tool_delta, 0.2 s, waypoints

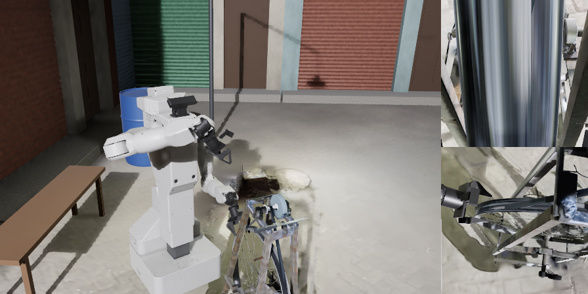R 18 677 1690, 49 83 27, 48 0 -88, 89. L 118 1179 1851, 29 62 -73, -93 0 -36, 83. Base. Head 0 41. Camera 1840, 0 34 94, 100 0 0

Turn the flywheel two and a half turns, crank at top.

R500500500500500500501 L500500500500500500501 B500500500
